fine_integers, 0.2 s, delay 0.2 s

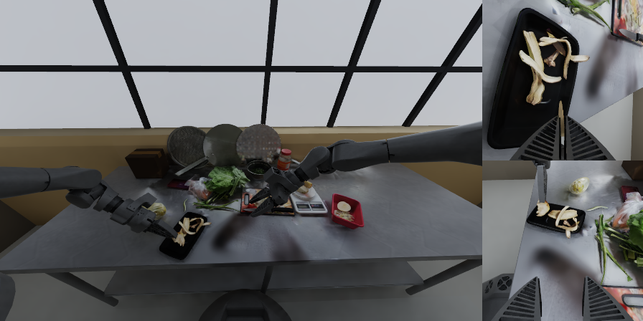R 438 -30 177, 0 67 -74, 100 0 0, 59. L 369 314 83, -5 -66 -75, -5 -74 67, 5. Base. Camera 52 24 673, 84 0 -54, 0 -100 0
43821,-3022,17733,-17921,-17931,-6858,5946,36914,31418,8332,24117,-756,-344,520,0,0,0

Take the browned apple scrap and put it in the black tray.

43818,-3011,17719,-17913,-17917,-6852,6066,37276,31422,7657,24098,-783,-284,468,0,0,-6
